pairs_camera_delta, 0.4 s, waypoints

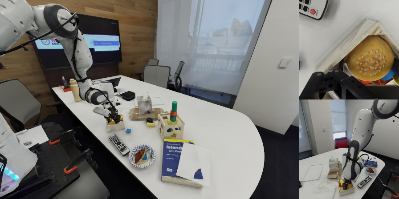R -285 195 894, 1 91 42, -89 -19 42, 78. Camera 591, -1 -90 -43

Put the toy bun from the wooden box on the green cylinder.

position x=+1 y=-2 z=+0 rotation rx=+0.2 ry=+0.2 rz=+0.2 grip=+1
